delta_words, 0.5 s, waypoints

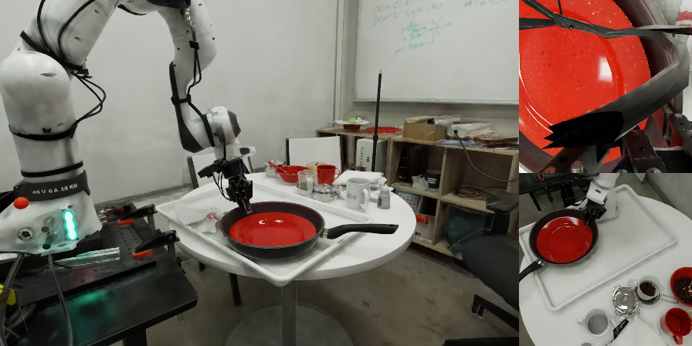R -58 390 915, 26 92 -30, -61 40 69, 25. Camera 450, -1 28 96, 100 3 0

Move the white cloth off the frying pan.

R left 25 up 54 away 17 tipnear 1 cw 5 open 1
